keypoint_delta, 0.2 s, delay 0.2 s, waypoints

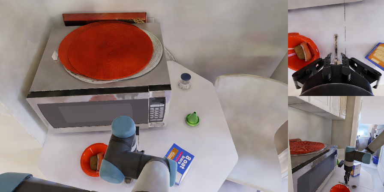R -70 862 334, 0 100 0, 100 0 -2, 33. Camera 912, 0 78 62, 100 1 0

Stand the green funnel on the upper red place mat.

R500478501495499502504499502
